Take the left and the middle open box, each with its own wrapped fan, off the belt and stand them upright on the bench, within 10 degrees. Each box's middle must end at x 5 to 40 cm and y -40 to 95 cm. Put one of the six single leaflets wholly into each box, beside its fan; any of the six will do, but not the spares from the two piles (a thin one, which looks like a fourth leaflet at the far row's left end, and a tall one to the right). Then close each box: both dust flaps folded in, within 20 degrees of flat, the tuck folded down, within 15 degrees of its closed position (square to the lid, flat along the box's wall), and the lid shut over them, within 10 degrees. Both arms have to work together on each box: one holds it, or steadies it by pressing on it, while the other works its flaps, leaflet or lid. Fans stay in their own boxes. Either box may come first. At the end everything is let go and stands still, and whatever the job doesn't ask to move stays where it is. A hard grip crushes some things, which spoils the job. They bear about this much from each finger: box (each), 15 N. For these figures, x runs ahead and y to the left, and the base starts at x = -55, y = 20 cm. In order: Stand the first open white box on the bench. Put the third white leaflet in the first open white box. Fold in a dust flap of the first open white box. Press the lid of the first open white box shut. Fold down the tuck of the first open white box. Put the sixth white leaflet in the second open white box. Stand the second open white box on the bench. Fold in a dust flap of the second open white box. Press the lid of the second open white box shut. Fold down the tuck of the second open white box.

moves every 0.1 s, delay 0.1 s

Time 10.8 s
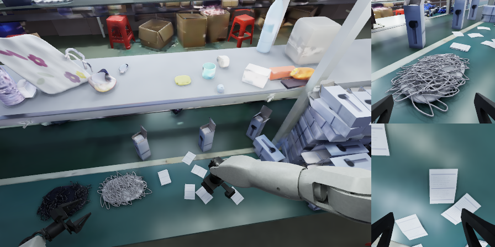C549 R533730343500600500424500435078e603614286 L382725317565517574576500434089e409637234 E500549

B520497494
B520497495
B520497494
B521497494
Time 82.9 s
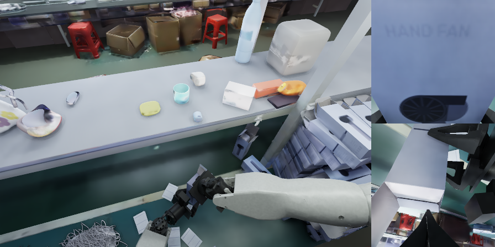C550 R512679322475586544430516430000e628609272 L512711326569520569571500429067e454654192 E500549

R536492490 L500503500
R530492505 L499503500
R527494519 L500503500
R526494528 L500502500
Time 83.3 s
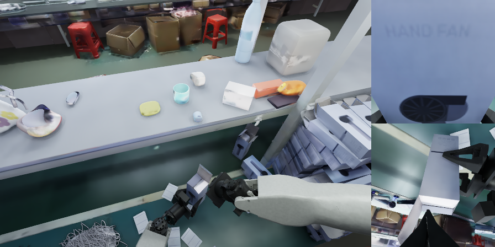C550 R525676320475587543430515430000e640603266 L512711326569520570571500430067e454654192 E500549

R520494530
R513497527
R495500526
R477501526
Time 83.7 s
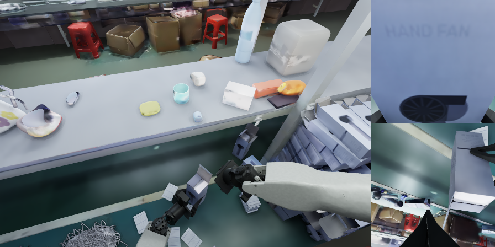C550 R532674331477587544430517431000e642599267 L512711326569520570571500430067e454654192 E500549

R477500516
R475498495
R476498480
R476500479
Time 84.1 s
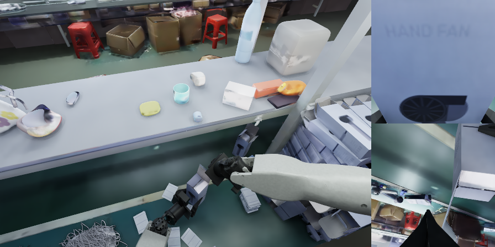C550 R524672336477586546429518432000e635601272 L512711326569520570571500430067e454654192 E500549

R472509474
R472515473
R479514478e487512503 L500502499
R482521480e488512501
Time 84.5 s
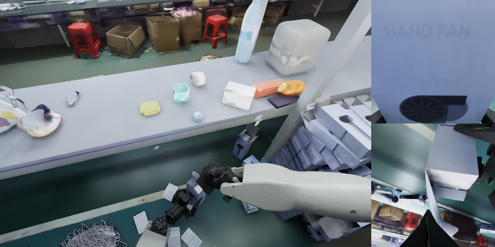C550 R515675327477586546430518431000e631606273 L512711326569520570571500430067e454654192 E500549

R485527485
R491524494
R496521494 L500502500
R498512497
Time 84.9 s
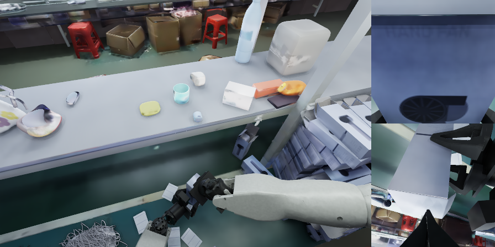C550 R511683322477586545430517430000e627610273 L512711326569520570571500430067e454654192 E500549

R499506500
R495496496503500497500e495511496
R491487492506500494500e490513498
R484494484508499493500
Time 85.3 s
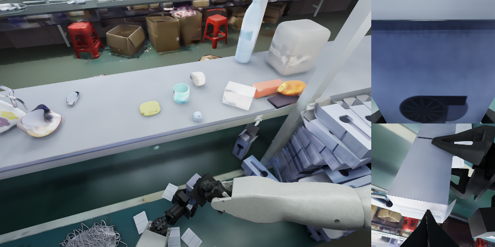C550 R511683323481585548430522432000e625612272 L512711326569520570571500430067e454654192 E500549

R479504479508497492500 L500503500
R487513486504498495500 L500503500
R494519493 L500502500
R504516504
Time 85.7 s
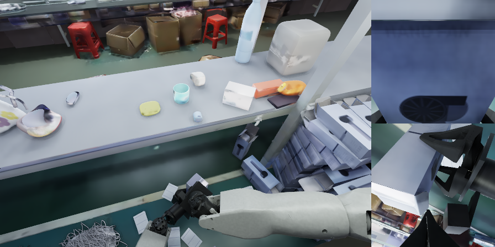C550 R505684315485583554434532432000e619618272 L512711326569520570571500430067e454654192 E500549

R509511510
R507508508
R507506508
R507504507
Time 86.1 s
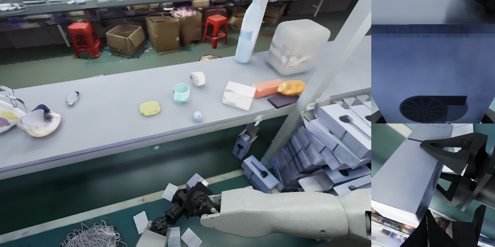C550 R507688318485583554433532433000e619618271 L512711326569520570571500430067e454654192 E500549

R505503504e502505495
R499502497e498510493
R494501491 L500502499
R501485484498500502500 L500503499
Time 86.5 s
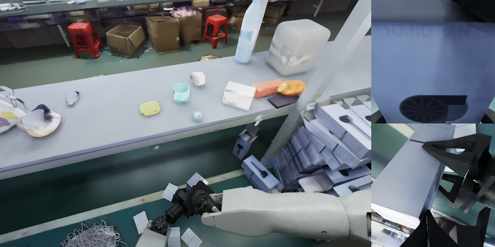C550 R507688319486583555433532433000e621618270 L512711327569520570571500430067e454654192 E500549

R509469481495500505500 L500503499
R519471486495500506500 L500503499
R526483496497500503500 L500503499
R524493497497500502500 L500503499
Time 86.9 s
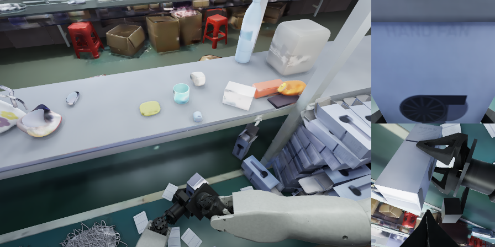C550 R511678312480585550431524432000e627616267 L512711327569520570571500430067e454654192 E500549

R513497498 L500502499
R508496497498500501500e510491501
R506495496e509491501
R507493498499500502500
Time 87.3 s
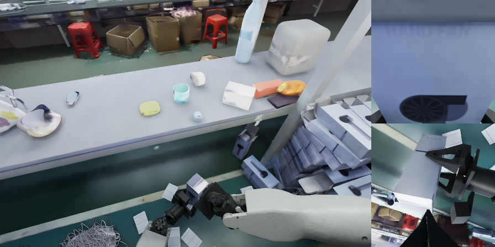C550 R516677310479586547431521431000e633611265 L512712326569520570571500430067e454654192 E500549

R509496500
R508498499499500501500
R506498497
R506497497499500502500
